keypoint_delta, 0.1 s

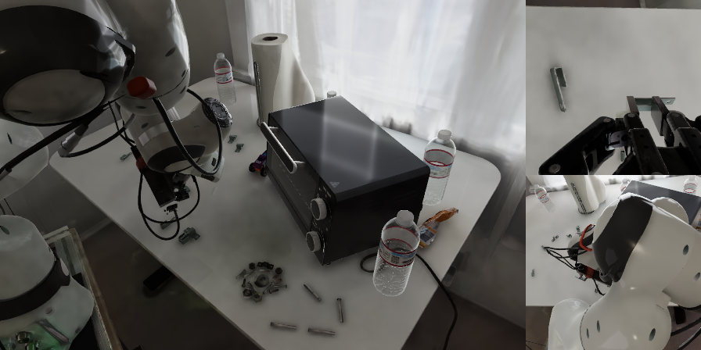R -311 583 698, -58 76 28, -45 -59 67, 21. Camera 647, -5 62 78, 100 9 0

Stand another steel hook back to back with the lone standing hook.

R516501475490486524516512501
